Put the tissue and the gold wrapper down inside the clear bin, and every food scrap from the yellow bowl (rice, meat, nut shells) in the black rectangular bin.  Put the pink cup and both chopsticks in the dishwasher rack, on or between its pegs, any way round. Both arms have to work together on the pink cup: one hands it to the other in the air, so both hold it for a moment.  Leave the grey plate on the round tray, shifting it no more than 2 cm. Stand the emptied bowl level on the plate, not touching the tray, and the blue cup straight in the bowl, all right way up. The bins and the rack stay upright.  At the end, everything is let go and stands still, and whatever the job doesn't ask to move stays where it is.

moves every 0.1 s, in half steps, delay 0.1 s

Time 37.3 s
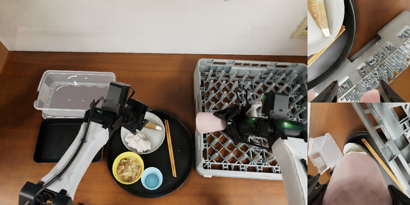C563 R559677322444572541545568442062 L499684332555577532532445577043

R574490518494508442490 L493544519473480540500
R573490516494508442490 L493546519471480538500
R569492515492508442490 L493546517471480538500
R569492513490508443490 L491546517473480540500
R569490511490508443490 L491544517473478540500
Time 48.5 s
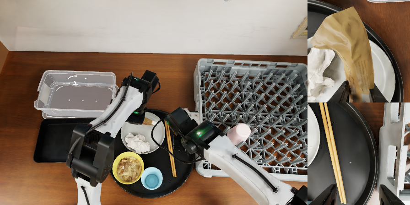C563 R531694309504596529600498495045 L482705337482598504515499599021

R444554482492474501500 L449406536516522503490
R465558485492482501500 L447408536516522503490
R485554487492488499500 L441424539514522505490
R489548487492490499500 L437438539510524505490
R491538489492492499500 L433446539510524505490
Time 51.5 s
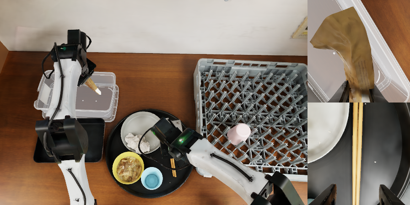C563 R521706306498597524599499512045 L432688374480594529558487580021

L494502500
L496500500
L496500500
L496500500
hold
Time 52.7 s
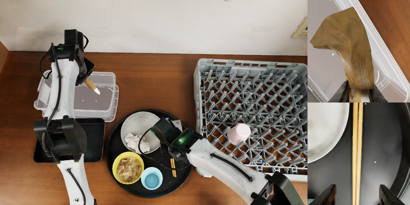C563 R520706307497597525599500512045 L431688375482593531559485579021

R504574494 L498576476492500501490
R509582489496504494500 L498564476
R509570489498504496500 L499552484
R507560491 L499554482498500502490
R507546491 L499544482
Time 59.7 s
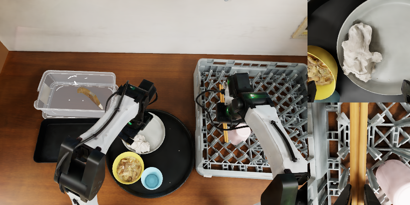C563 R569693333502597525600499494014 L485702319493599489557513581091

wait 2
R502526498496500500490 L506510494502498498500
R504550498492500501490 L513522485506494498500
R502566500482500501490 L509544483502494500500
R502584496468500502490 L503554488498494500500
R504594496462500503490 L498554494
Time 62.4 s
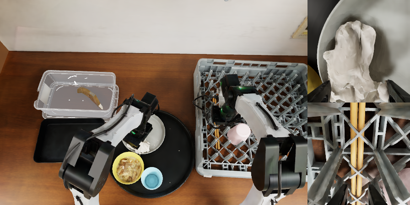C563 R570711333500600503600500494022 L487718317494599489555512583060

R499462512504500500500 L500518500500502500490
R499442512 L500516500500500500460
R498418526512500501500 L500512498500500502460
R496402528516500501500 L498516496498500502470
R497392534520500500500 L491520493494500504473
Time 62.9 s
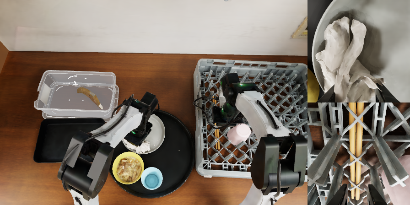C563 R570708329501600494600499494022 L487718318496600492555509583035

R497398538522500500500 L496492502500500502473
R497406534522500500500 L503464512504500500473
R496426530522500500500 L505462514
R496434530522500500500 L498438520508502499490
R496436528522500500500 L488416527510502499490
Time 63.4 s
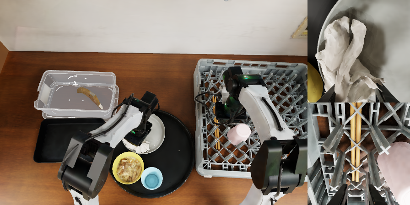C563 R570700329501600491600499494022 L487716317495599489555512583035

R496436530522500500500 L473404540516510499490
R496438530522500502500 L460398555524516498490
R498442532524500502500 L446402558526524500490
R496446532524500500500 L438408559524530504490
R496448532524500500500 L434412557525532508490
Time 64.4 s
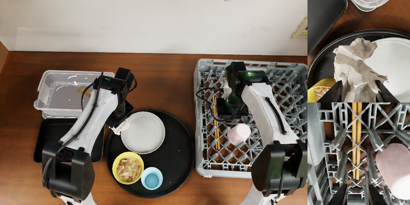C563 R570693331501600497600499494022 L468694330491600500572506569035

R500494502 L422432554517536513490
L420436552515536513490
R500504500 L418440552515538515490
R500504498 L418448552513538515490
R500504498 L416452553511536517490
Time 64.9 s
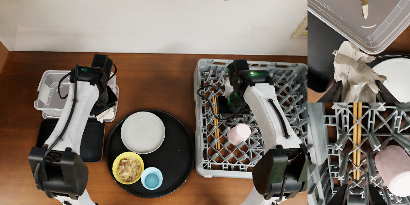C563 R570691332500600501600500494022 L454685339488599510583505555035

R500504498 L416454553509536517490
R500504498 L416454553509536517490
R500504498 L416454551509536517490
R500504498 L415460549509536515490
R500504496 L415466549507538515490
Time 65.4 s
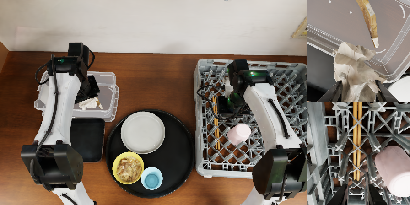C563 R570691332500600501600500494022 L439680348485597517592507539035

R500504498 L415476549507538515490
R500504498 L418482550507538514490
L420490552507538512490
L424492554507536512490
L449490540507528508490
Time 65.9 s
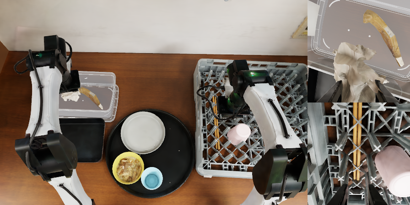C563 R570691332500600501600500494022 L422680357482596521597514521035

L458496533504526506490
L462496531504524504490
L458500531504522504490
L464498525504518504490
L474496522506516504490
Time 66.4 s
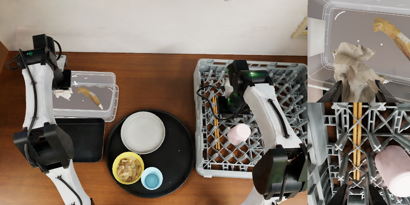C563 R570691332500600501600500494022 L414685361483596521598516508035

L480492526508514503490
L482492523508512503490
L482494521508510503490
L481494519508510503490
L481494517506508502490
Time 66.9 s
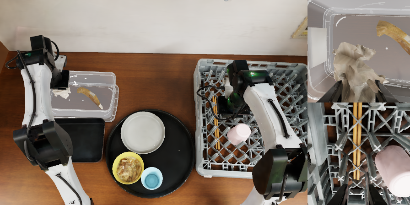C563 R570691332500600501600500494022 L411687364484596523599517501035

L485498513504508502490
L485498513504506502490
L487490515506506502490
L489486511506504502490
L489486511506502502490
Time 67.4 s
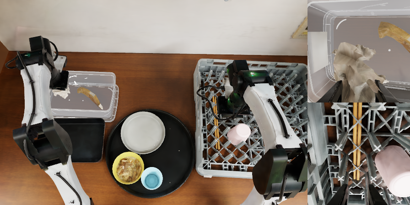C563 R570691332500600501600500494022 L410689365484596523599517498035

L489482513508502501490
L489482513508502501490
L489482511508502501490
L491484509506502502490
L496488506
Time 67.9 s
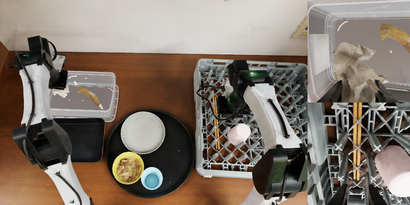C563 R570691332500600501600500494022 L409689366484596525598517497035

L498490504
L500496502
hold
hold
hold
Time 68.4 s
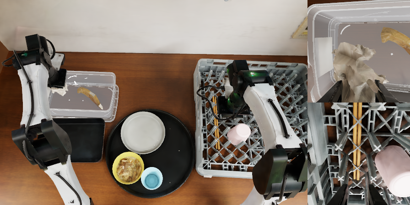C563 R570691332500600501600500494022 L409687367484595527598518497035

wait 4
L503526492
L503552488
L506576479
L506568475
L504554480500498500490
L503550482498498500490
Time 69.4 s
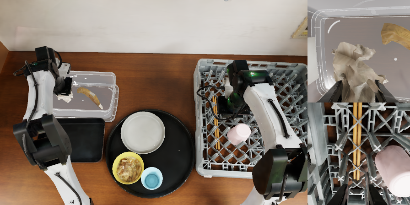C563 R570691332500600501600500494022 L409703366485596524599516496035

L503540484
L501544484
L503552482
L502550480
L502544480
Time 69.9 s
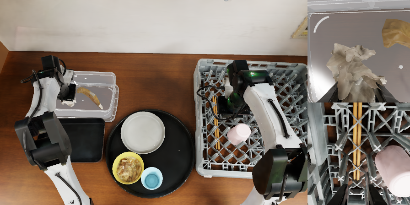C563 R570691332500600501600500494022 L409713366485595526599517497035

L502540480
L504542474492498499490
L504542468488498499522
L505542465488498497522
L503538466488498499517
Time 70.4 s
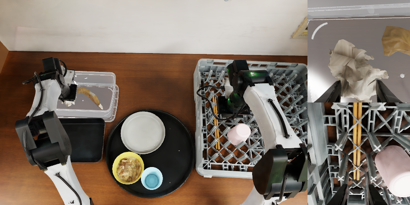C563 R570691332500600501600500494022 L409715368485595529599516497046

L502526474490498499500
L500522478492498501500
L500520480492498501500
L497468492500498502500
L493412509508498505500
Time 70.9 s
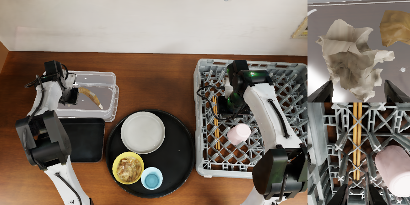C563 R570691332500600501600500494022 L410719365486596525599515496055

L491382517510498505500
L486354531519498509500
L494350525523500506500
L503356510520502504500
L525384488520506500500
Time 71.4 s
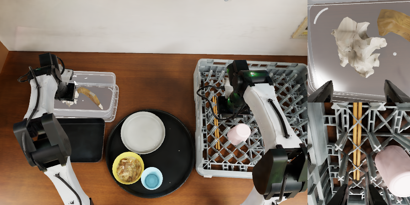C563 R570691332500600501600500494022 L410707363487597521599514496055

L544410475520510496500
L548436470514510495500
L553450464513512491468
L563456457515514489468
L572452448517518487485
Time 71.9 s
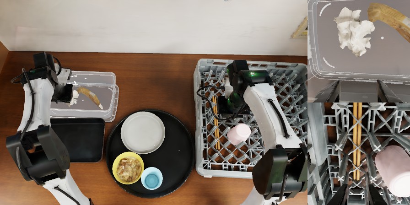C563 R570691332500600501600500494022 L414697355489596525599512495031

L578442450521520486500
L581446452521520484500
L582456450519520485500
L580468448519520485500
L582474446519520483500
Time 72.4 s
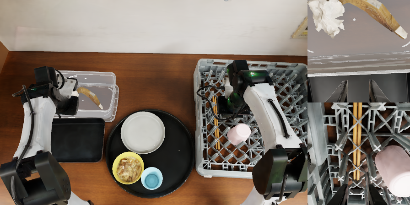C563 R570691332500600501600500494022 L426693342499595532599505488024

L580478446517520483500
L580480446517520483500
L580484448519520485500
L580484446519520485500
L580486444517520483500
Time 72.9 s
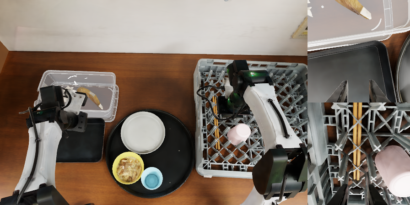C563 R570691332500600501600500494022 L438693329510592538598497480024

L578486444517520483500
L578488444517520483500
L578488444519520483500
L578490444517518483500
L578492442517518481500
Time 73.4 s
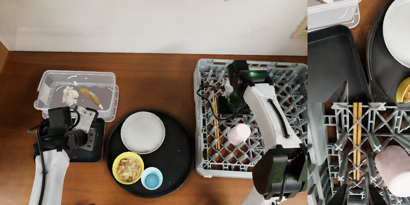C563 R570691332500600501600500494022 L450694316522588543595491471024

L576492442515516481500
L572492444515516481500
L555490464511512485500
L548494468509510485500
L544498471507508487500
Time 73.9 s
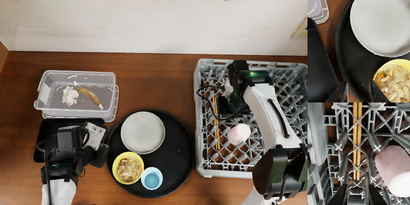C563 R570691332500600501600500494022 L460695305532583546592486462024

L544498469507510487500
L540496475507508487500
L531494484507506489500
L525500488505506492500
L521504492505506492500
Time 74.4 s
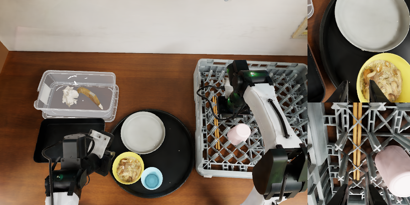C563 R570691332500600501600500494022 L465696300536581547590483460024

L522508494505506492500
L522506494506506494500
L522502494508506493500
L522502496508506493500
L520500496508504493500
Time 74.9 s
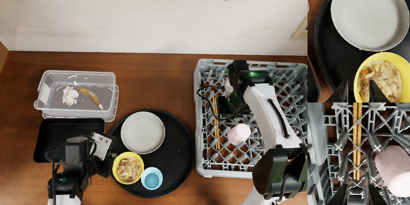C563 R570691332500600501600500494022 L466699299537579548590483459024

L518498497506504494500
L516494497504504494500
L514492497504506496500
L514492499504506496500
L514492499506506496500
L512492499504504496500
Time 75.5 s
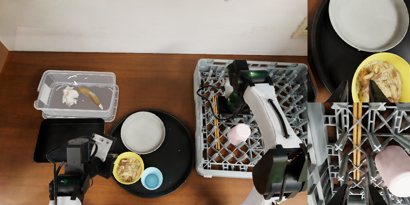C563 R570691332500600501600500494022 L467700299539578549589482459024

L510494497
L506498498
hold
hold
hold
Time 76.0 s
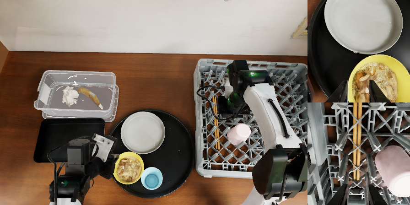C563 R570691332500600500600500494022 L469699299541577549588481457024

hold
L494530498
L488558495500498500500
L491580489496498500500
L495584488494500502500
L495556492
L495542492494502502500
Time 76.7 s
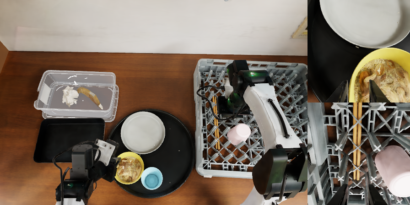C563 R570691332500600500600500494022 L469711298541576550588480457024

L494532500
L494520502502500502500
L494506500502500502500
L494498504
L494496506
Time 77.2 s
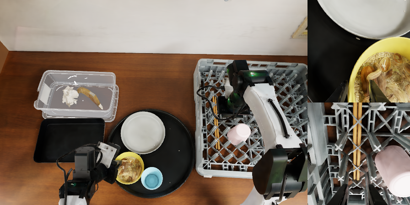C563 R570691332500600500600500494022 L469716297541577548588480457024

L494498504504500502487
L494498504504500502487
L494498504502500502493
L494498504
L494498504
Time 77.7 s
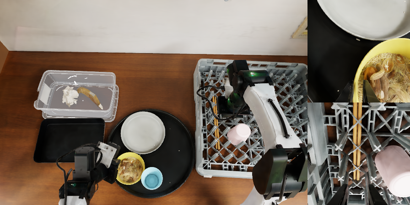C563 R570691332500600500600500494022 L469716297541577549588480456011

L496498504
L498496504
L498496504
L498496504
L498496504
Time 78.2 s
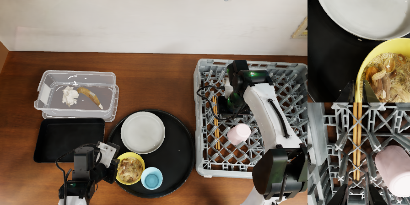C563 R570691332500600500600500494022 L468716297541577549588481456011

L500496502
L500496502502500500488
L500496502502500500488
hold
hold
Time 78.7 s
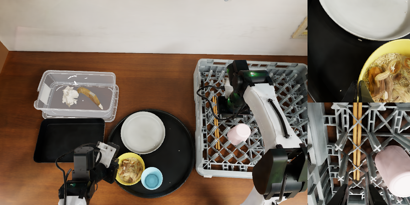C563 R570691332500600500600500494022 L468716297541577549588481456004

hold
L491474513504498500496
L484452525506496500496
L476432532506498500496
L475420534506502500496
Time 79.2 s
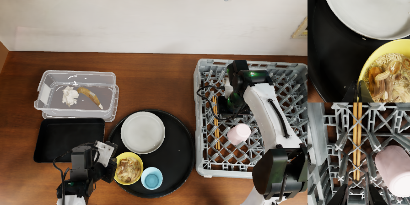C563 R570691332500600500600500494022 L466713298539578549589481459004

L468424531504506502496
L462428531506508504496
L450440534508510505496
L440450535509510509496
L436458535509512511496
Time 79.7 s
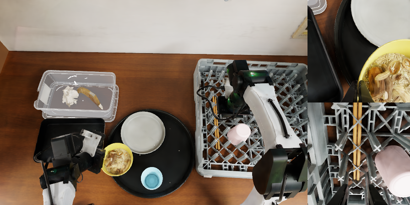C563 R570691332500600500600500494022 L456701303536580548591482462004

L434460535509514513496
L432464535509514513496
L430468533509514515496
L430472533509514515496
L430476531507514515496
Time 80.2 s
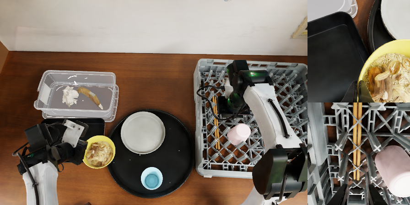C563 R570691332500600500600500494022 L440696310531582548591490459004

L428482532505512514496
L426486532505510514496
L424488532505510516496
L424490530503510516496
L422492528501508518496
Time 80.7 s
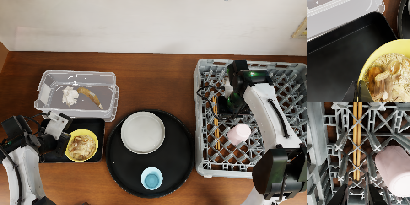C563 R570691332500600500600500494022 L424694316526584548589498455004

L420494528501508518496
L420494526499506518496
L420494526499506516496
L420494526499506516496
L422496524499506516496
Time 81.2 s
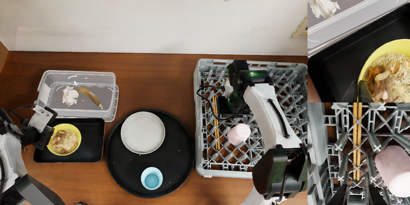C563 R570691332500600500600500494022 L408694322519586548588507452004

L447496516499504512496
L455496513499504510496
L459496515499504510496
L455496517499504510496
L463498513499502508496
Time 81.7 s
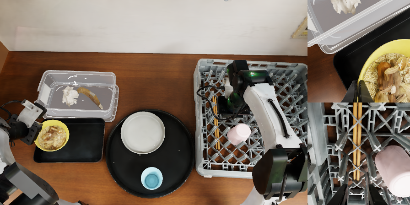C563 R570691332500600500600500494022 L397694326515587547586513450004

L469498510499502508496
L473498508498502506496
L475496508498502506496
L478498506
L480498504
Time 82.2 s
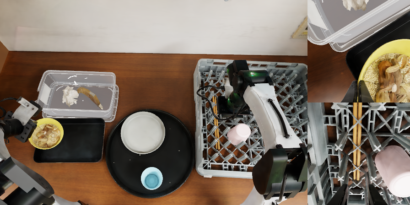C563 R570691332500600500600500494022 L392694328512587547584516449004

L480498504496500504496
L482498503
L484498503
L488498503
L490498501
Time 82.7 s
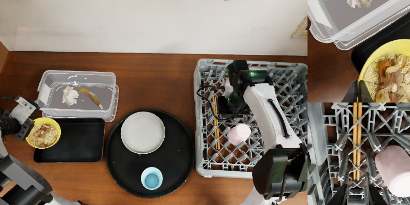C563 R570691332500600500600500494022 L390693329511588547584517448004

L492498501
L494498500
L494498500
L494498500
L494500500
hold
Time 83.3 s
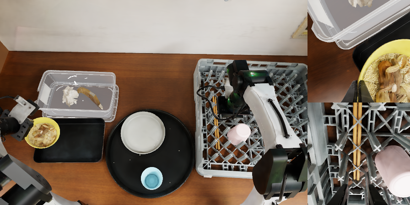C563 R570691332500600500600500494022 L389693329511588546584517448004

hold
hold
hold
hold
R478506480498496500540 L514500499501502514496
R457510459498492500540 L528500496500504526496
